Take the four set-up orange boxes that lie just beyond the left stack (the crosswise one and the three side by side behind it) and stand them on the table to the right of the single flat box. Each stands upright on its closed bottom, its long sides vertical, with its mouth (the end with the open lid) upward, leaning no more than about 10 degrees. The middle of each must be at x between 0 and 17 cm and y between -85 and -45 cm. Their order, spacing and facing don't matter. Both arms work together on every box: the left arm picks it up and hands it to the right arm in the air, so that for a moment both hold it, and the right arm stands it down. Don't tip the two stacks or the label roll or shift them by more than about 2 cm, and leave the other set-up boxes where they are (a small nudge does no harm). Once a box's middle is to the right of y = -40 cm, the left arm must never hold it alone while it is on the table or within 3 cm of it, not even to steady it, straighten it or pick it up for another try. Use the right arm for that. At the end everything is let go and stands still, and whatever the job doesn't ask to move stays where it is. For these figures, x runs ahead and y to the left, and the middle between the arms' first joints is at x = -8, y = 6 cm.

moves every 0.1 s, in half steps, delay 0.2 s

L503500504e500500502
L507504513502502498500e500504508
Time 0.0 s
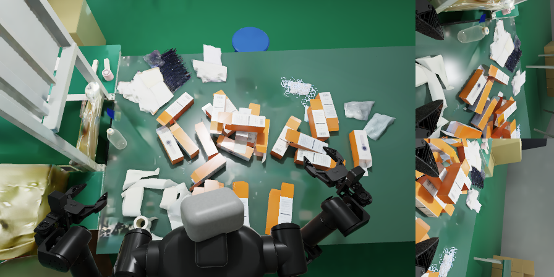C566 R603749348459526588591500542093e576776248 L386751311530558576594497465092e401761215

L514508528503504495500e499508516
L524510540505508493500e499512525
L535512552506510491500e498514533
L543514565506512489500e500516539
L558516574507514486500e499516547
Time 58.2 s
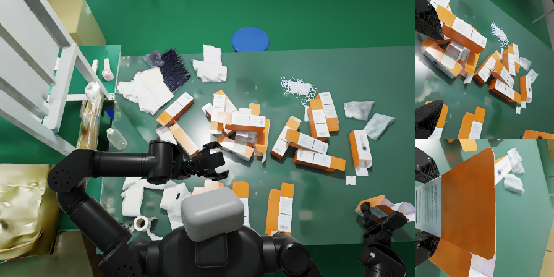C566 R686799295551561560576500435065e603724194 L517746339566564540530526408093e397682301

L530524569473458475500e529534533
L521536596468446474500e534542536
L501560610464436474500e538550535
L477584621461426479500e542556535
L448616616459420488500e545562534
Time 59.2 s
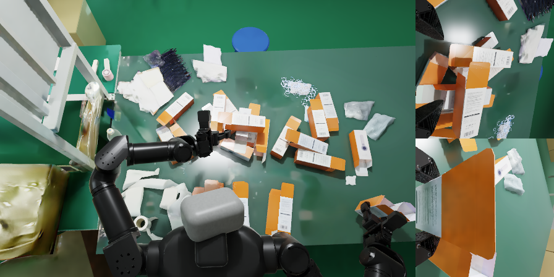C566 R686799295551561560576500435065e603724194 L503780384521577560597476498093e414703314

L397630461464436515500e536554505
L417604451470450514500e529546502
L440574457480464512500e522534500
L465546468487478509500e514522499
L487522484495492503500e506512499
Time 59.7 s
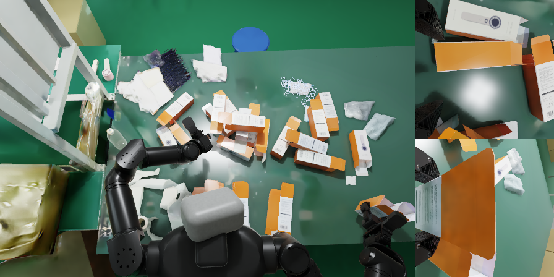C566 R686799295551561560576500435065e603724194 L475812377479592532580497560093e422716316

L497508495
L497506496
L497506496
L497506496
L497506496
L499504496
L500504498
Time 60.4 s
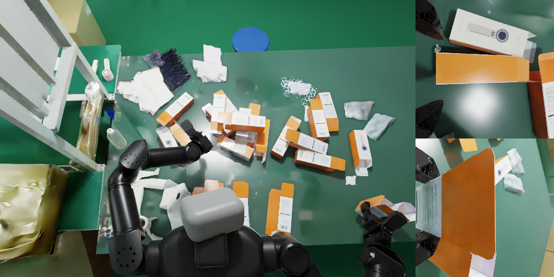C566 R686799295551561560576500435065e603724194 L474815375476593529578500563093e424718316

hold
hold
hold
hold
R502510502 L498512500500500500482
R506522501 L498524500500500500482
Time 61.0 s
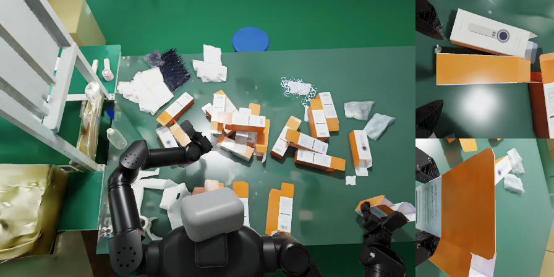C566 R686799295551561560576500435065e603724194 L474815375477593529578500563093e424718316

R506526501 L500526498500500500486
R507526503 L504526497500502500494
R507526505 L502528498
R505526505 L502526498
R505524505 L502526498e505528493
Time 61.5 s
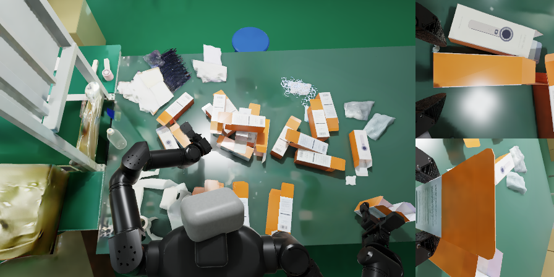C566 R688805295552561560576500435065e604727196 L473821375477593529578500563075e425722316

R507526505 L502528500e505530493
R507524503 L501528496
R502524502 L502524502
R500522502 L506524501
R500514502500500502528 L504516499500502500460
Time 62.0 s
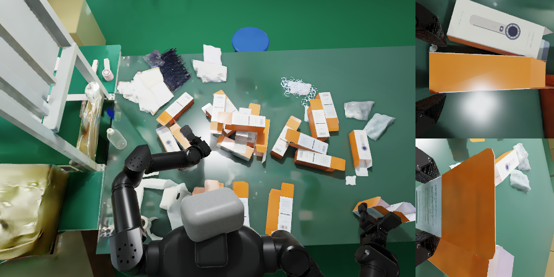C566 R689810295552561560576500435065e605730198 L473828375477593529578500563075e426726315

R500504502500498502528 L504506497500502500460
R500500502500498500523 L504498501500500500460
R502498500500500500510 L502498500500500500460
L502500500500500500460
L504500499500500500460
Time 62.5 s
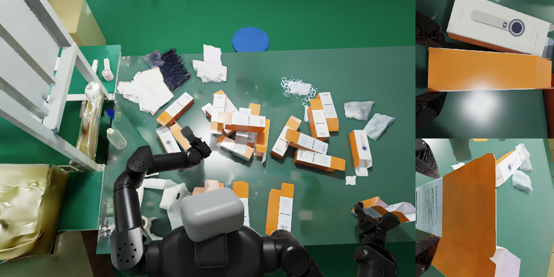C566 R689813296551561561576501435092e605731199 L473830375477593529578500563060e427728314

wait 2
R497498496 L509492494
R495494493 L516484487
R495492493 L522480486
R494494491 L517480495
R492492491 L517478495
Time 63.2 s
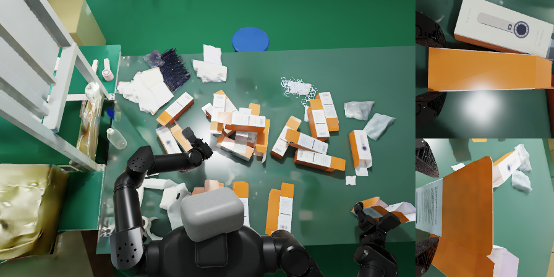C566 R689811295551561561576501435092e605731198 L475829372476593528578501563060e427728314

R489490488 L516474491502502500490
R489488486 L518474490
R491490487 L513478493502504500490
R491488487 L505474495504508499490
R489486486 L497470495506510499490
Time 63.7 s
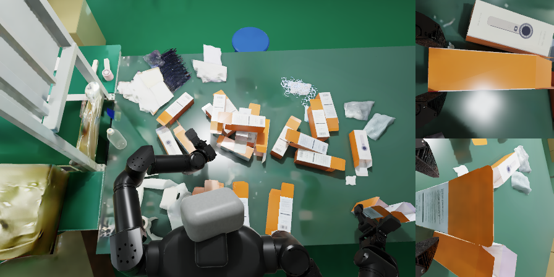C566 R687809293551561561576501435092e603729196 L479825369477593529579500562060e427726315

R489486484 L491470494506510499490
R491488487 L493476495504508499490
R489486486 L489474498504510499490
R487484484 L487472496506514499490
R486484482 L485470497508514498490
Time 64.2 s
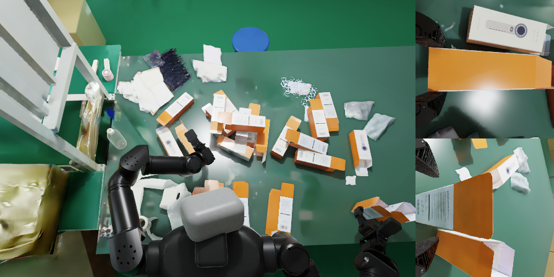C566 R684806290551561561576501435092e601726192 L479819366481592534584497555060e421722315

R489486486 L487476496506512499490
R489486484 L487476496506512499490
R486484482 L485474497506514499490
R484482481 L483472497506516499490
R487484484 L485474499506512499490
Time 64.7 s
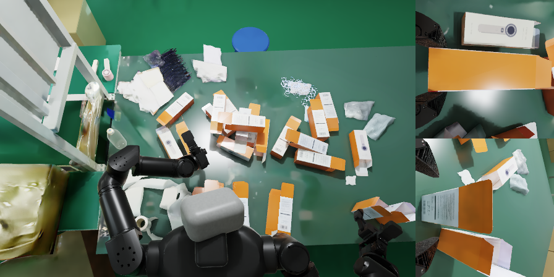C566 R681802286551561561576501435092e597723188 L477813365487591540590493544060e413717313

R487484486 L485474497506510499490
R485482485 L487474496506514499490
R484480483 L485474497506514499490e469468488
R486482482 L485474497506512499490
R492490489 L490484500504506499490
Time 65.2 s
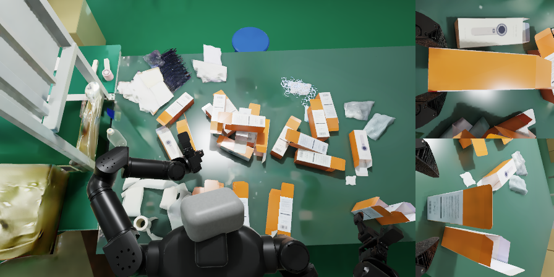C566 R678797282551561561576501435092e593719185 L474807363494589546594490532060e406713310

R495498497 L495494503
L498496502
L498496502
L497496505
L497498505
hold
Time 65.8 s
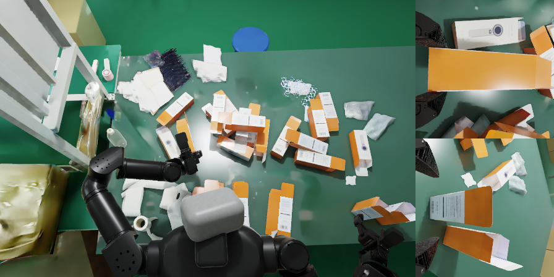C566 R677796280551561560576501435092e591717183 L473805362496588547595489528060e402709309

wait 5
L511492502502506500490e500496500
L536472509507518496490e500490500
L575444516515532491490e500482500
L607416517522548486490e500474500
L626394506528560486490e498466500
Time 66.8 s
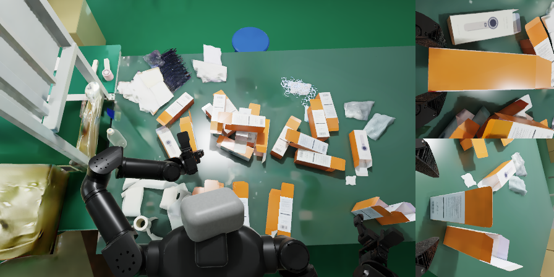C566 R677796280551561561576501435092e591717183 L480800365505585552598485515060e402707309

L632380488533568489490e498462498
L632374466533574493490e500458498
L616378446535576499490e497454496
L597390432536576505490e497454495
L571410425535572513490e498456492
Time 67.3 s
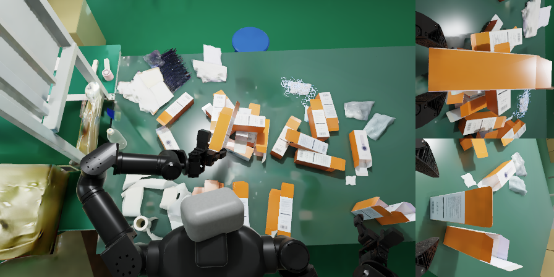C566 R677796280551561561576501435092e591717183 L513771359548567556584484448060e402698309

L545430428534566518490e498458490
L522446438533556520490e498460490
L503462453529546523490e498464490
L495472466523536522490e498472492
L492480481518524517490e501480494
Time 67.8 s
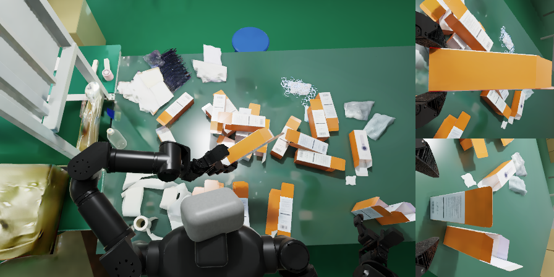C566 R677796280551561561576501435092e591717183 L523756343565563542545514412060e401689307

L496486491512512508490e499486496
L499494494505504503490e500494498
hold
L504498497
L504498497
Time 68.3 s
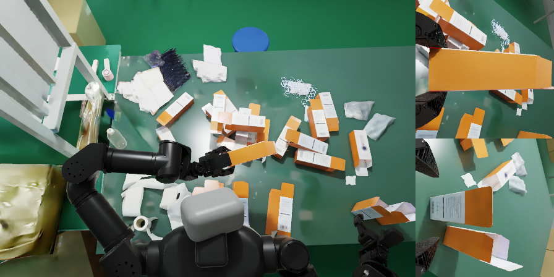C566 R677796280551561561576501435092e592717183 L521753339564566540529528408060e401684306

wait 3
R489494518502496502500e507496503
R455478572510482508500e525486511
R401456638520462518500e548474525
R343434684526448529500e565464538
R288418693528438539500e576458554
R234406681530428549500e581456568
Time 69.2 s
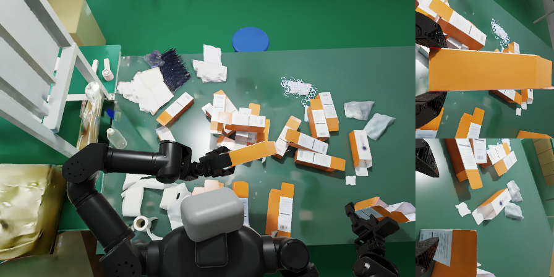C566 R656788305526558577587521456092e600712189 L522753339564566540529528408060e401684306

R200398641528426558500e581458580
R190392592523428563500e574462587
R207388544517434566500e565470589
R247392508511442563500e552480586
R297404485505454554500e540486576
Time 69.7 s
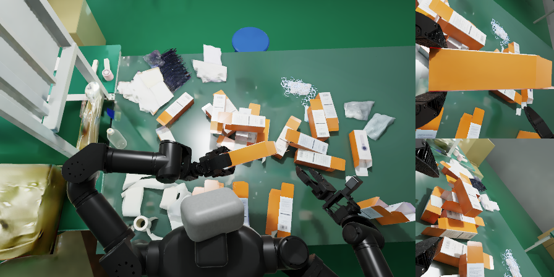C566 R580760337447527580567571521092e618703207 L522753339564566540529528408060e401684306

R357422477502466542500e528492560
R419454481501480526500e516496538
R471484496500494508500e507498515
R494496501
hold
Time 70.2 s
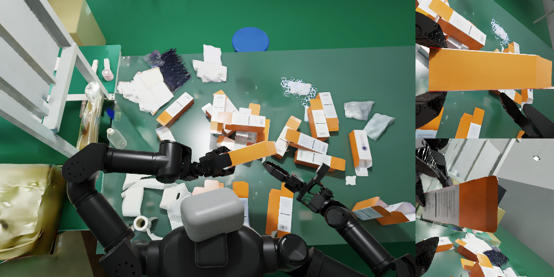C566 R548743333422504563534587536092e625701220 L522753339564566540529528408060e401684306

hold
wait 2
R491502508
R480502514
R475500517
R479498516502498502500
